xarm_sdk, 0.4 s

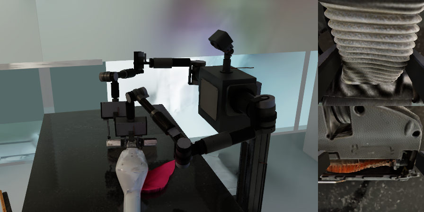R 649 -41 97, 4 27 -96, 99 -14 0, 74. L 588 63 67, -5 -28 -96, 99 -16 -1, 47. Base. Head 0 40. Camera 825 1521 812, -24 -91 -34, -97 25 0
right.set_servo_cartesian([649.2, -41.4, 96.8, 179.9, -15.6, 81.9])
right.set_gripper_position(768)
left.set_servo_cartesian([588.0, 62.7, 66.7, -179.4, 16.7, 81.0])
left.set_gripper_position(486)
base.move(0.0, 0.0, 0.0)
head.move(0.0, 40.0)

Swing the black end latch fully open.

right.set_servo_cartesian([647.6, -57.7, 77.9, 179.7, -18.8, 82.0])
right.set_gripper_position(766)
left.set_servo_cartesian([587.7, 62.4, 66.7, -179.5, 16.7, 80.8])
left.set_gripper_position(373)
base.move(0.0, 0.0, 0.1)
